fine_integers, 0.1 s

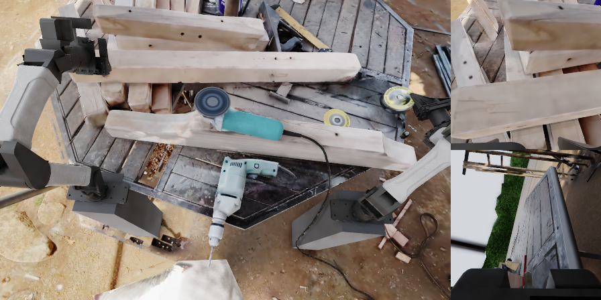R 438 -661 50, 97 21 -7, -1 -28 -96, 10. L 339 442 214, 74 2 -67, 1 -100 -1, 74. Camera -214 6 901, 41 2 -91, 7 -100 1
43838,-66111,4981,-15395,9209,-12207,969,33902,44226,21399,-28553,-92,-12707,7400

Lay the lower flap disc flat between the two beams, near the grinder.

44278,-64515,8310,-16804,8056,-13564,0,33905,44189,21393,-28579,-84,-12680,7400
